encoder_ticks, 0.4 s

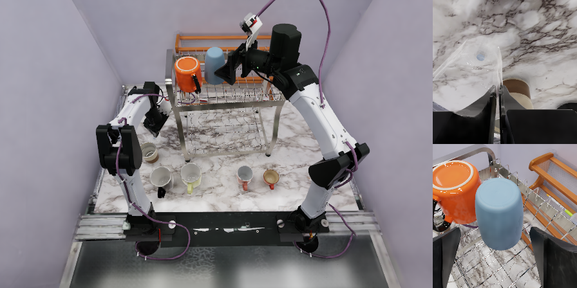R joints 27 107 123 -25 -29 -6, 432 4 425, 55 82 -14, 83 -55 1, 87. L joints -2 115 96 -63 2 29, 385 310 82, 13 -2 -99, -52 -85 -5, 7. Camera -113 42 855, 49 -1 -87, -1 -100 0
2355,3261,3446,1761,1716,1981,87,2030,3356,3135,1333,2069,2381,7

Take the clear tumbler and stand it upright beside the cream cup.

2393,3383,3597,1715,1771,1991,88,2027,3349,3116,1360,2056,2378,0
